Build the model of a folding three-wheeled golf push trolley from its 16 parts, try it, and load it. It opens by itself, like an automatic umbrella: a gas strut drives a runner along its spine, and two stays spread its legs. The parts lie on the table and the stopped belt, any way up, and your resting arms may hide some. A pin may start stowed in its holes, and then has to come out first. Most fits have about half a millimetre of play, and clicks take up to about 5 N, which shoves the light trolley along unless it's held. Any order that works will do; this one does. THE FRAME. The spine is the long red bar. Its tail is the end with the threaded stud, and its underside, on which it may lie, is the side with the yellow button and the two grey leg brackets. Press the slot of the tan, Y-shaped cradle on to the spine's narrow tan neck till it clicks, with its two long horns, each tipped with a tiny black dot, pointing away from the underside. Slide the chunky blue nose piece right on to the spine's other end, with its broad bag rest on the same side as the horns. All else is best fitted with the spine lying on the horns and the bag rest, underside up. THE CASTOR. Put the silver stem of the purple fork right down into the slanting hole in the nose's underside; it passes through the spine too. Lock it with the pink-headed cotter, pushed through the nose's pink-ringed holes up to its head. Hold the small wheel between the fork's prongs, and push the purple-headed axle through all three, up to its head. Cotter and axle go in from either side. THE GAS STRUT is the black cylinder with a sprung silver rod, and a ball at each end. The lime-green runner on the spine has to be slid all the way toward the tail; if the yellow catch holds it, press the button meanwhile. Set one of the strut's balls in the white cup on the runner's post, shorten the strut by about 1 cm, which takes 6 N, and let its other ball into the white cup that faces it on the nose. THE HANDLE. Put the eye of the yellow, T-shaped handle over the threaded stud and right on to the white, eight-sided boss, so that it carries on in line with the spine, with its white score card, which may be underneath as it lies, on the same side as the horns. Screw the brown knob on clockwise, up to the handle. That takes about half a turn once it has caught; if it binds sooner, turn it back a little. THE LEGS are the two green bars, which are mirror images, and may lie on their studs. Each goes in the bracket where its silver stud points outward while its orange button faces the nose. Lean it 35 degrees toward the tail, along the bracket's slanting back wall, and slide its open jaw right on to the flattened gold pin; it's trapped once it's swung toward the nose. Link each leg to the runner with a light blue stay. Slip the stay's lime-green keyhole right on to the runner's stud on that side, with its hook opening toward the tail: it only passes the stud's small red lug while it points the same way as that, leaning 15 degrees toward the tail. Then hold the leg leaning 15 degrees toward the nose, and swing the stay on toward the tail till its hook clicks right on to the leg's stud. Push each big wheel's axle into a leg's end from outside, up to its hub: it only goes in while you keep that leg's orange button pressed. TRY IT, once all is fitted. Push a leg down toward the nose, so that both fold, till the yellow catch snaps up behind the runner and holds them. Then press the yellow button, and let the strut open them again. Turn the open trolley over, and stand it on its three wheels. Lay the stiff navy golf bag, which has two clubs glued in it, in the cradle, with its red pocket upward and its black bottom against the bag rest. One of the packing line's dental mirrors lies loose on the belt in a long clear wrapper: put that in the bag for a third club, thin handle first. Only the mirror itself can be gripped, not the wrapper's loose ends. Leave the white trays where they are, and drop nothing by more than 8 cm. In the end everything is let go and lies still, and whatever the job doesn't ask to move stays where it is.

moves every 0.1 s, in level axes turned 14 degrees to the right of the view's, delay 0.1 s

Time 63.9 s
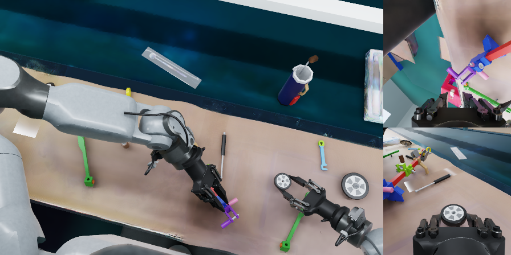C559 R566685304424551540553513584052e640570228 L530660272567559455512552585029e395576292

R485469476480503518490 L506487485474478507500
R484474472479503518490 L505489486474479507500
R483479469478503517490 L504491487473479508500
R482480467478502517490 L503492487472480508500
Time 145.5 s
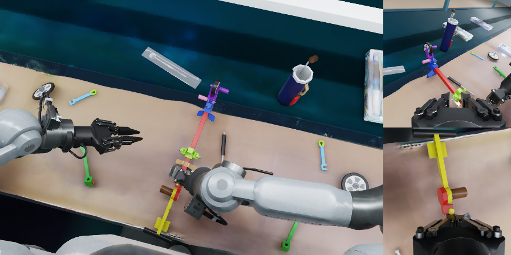C559 R489682286464593509411462526003e606595284 L459649305576555535557471423023e359568211

R500489500 L458520492516517512500e501491493
R500479500 L456525493515516514500e500490497
R506471511503497497506 L459520494509510509500
R514469521505494493506 L459515495502503503500
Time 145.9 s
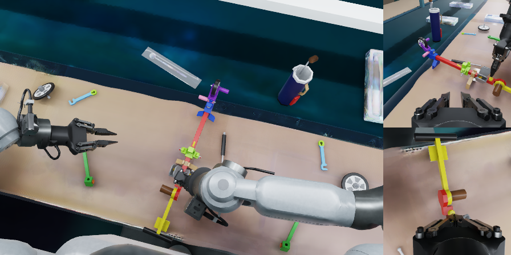C559 R490678286465593508410464526004e607593285 L442658301574560530539498408023e360565206

R529484538509489489514 L468507498
R541501550511486485511 L476501500
R550513554511488483516e503469505 L489498501
R547514553511488484511e500471506 L496498502
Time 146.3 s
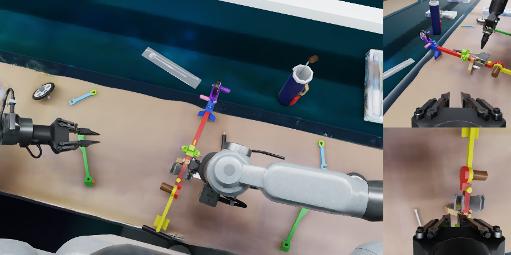C559 R503675299480597514402479506018e608583287 L430661300573561529537499407023e361564204

R538518545509489486507 L501497502
R529522537507491489500 L501497501
R515522522504495493500 L501497501
R505519512502498497500 L501497501
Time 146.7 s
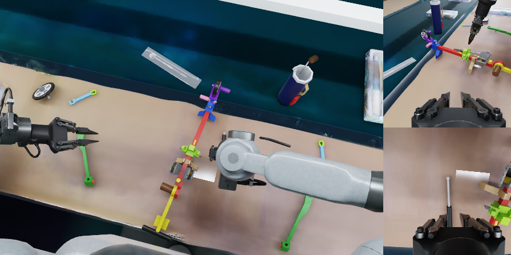C559 R517683315495597524400498490027e607577289 L430661300573561529538499407023e361564204

R499511504 L501498501
R499504501e496497503
R498500502e497496503
R499499503
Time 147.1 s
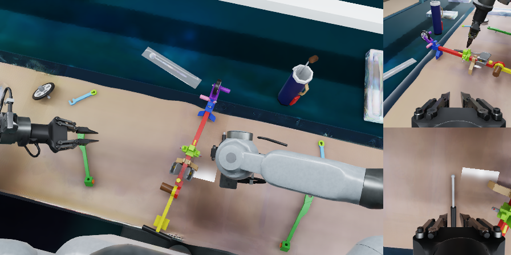C559 R518687316497597524401499489027e605578290 L430660300573561529537500407023e361564204

R499499503
R498499502
R499499502
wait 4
R499507502 L500492498502504502500
R499514504 L500484496503509504500
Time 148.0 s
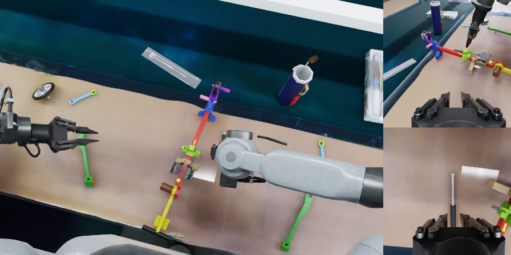C559 R518687318496597525401499489027e605578291 L430660300574561529536500407023e361564204

R500519503 L508486496506517508500
R500521502 L517492495509523510500
R499519502 L528498494510525510500
R499517501 L530503494509525510500
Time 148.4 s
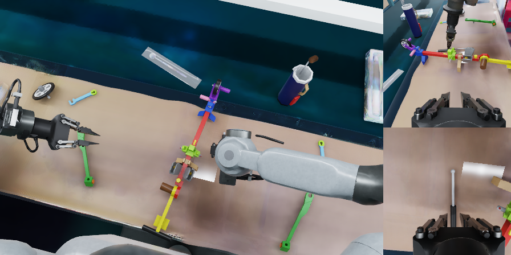C559 R517693320496597525401499489027e603580292 L433656298571568516510513401023e360565207

R500510500499500500480 L534506492509526510506
R501504498499500499480 L534507493509526511506
R500501498499500499486 L536508492509527511506
R499501498500500500495 L537508493509527510500
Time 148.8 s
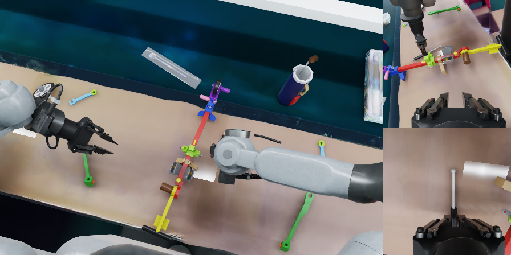C559 R517696320497597524401499489012e602582292 L445659295562579500470524408028e359568220

R500491499500500500495 L537509492509526510500
R500480498500500500495 L537510492509526510500
R501470501502501501490 L538510491509526510500e512519553
R502466503504502502490 L537510491509526511500e518523555
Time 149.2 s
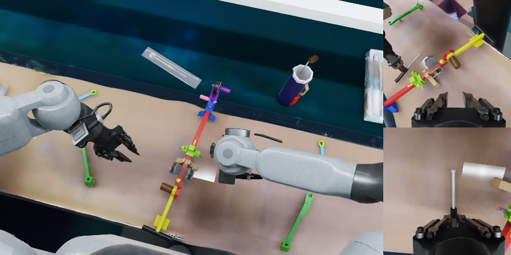C559 R517692320497597524401500489012e603580291 L459664293546588491434527430030e362572241

R506471506512508507490 L537510491508526510505
R508476510519513511490 L537510491508526510505
R506486509518514515490 L534511491508526511505
R499492513517513517490 L534512491508527511500
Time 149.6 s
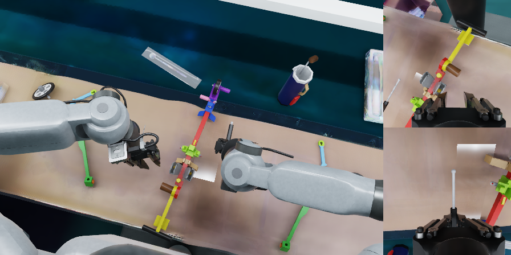C559 R519680325490588546401488501012e611578286 L473668291527596489409521464035e372580265

R483495525508509520490e511512487 L532514492509526510500
R466497533500504523490 L529516492509525510500
R463493537494502519490 L522519493507522510500
R463497523487498514490 L518521495506520509500e548491538
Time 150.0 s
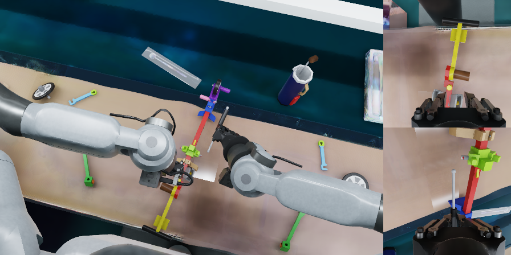C559 R508677336470578554409459509012e615583281 L486673288509600496400509502036e391584286

R470495509491497509490 L509521497504513506500e535485527
R483497498495499504490 L503520500502507504500
R491501492497499502490 L499513500
R496500497 L501505499
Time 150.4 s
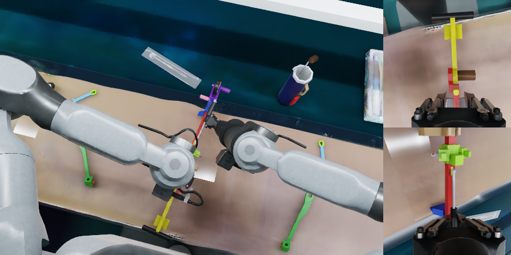C559 R499676338459580544414450513012e613584282 L490681288501600500402501518036e403581296

Le502496502
hold
hold
hold
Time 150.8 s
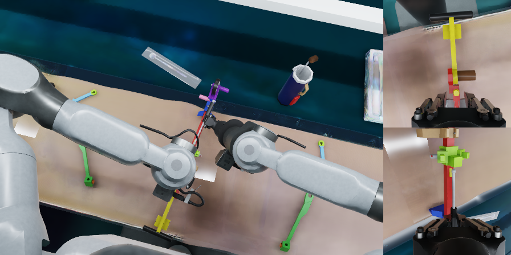C559 R498676338459580543415450512012e613584283 L490681288500600500402500519036e404581297

hold
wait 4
R496500498499497500490 L500507500500499499500
R493500497499495499490 L500514500500498499500
R495500499500497499490 L498511500
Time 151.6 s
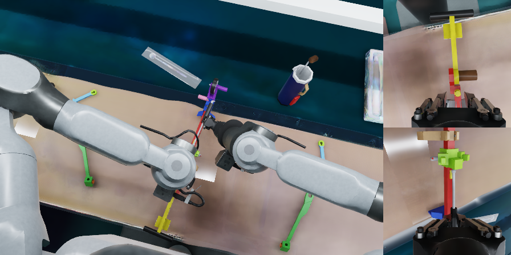C559 R497676337458581542414450511012e613584283 L490683287501600500402501518036e404581297

R497500500 L499509500500498500500e505492504
L501510501e506491505
L499510502
L499508502500499500500
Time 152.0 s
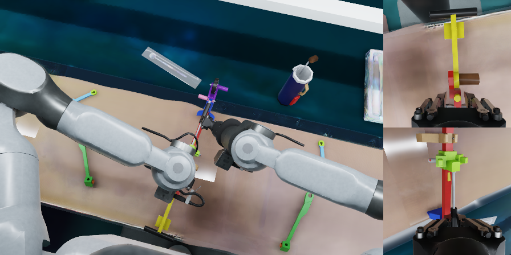C559 R496676336458581541414450509012e612584283 L490687287502600500401502516036e406581298

L500506500
L500506500e502496502
L500506501500499499500e502495502
L499505502
